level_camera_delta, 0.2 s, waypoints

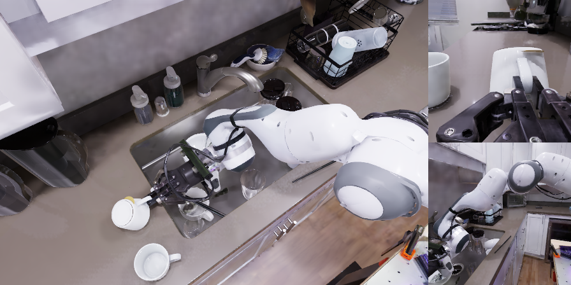R -184 780 296, -82 4 -57, -57 0 82, 14. Camera 841, 0 85 53, 100 0 0

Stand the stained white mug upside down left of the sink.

R508536514500501498486
